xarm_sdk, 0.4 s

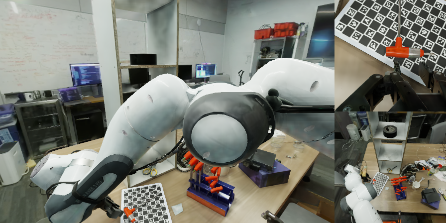R 592 305 80, 4 -55 -83, -99 -12 4, 30. Camera 82 436 628, 78 -56 -29, -58 -81 0
arm.set_servo_cartesian([592.2, 305.1, 79.7, 177.5, -33.7, -81.6])
arm.set_gripper_position(313)

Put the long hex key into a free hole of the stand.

arm.set_servo_cartesian([602.8, 300.9, 78.5, 180.0, -38.0, -86.2])
arm.set_gripper_position(315)
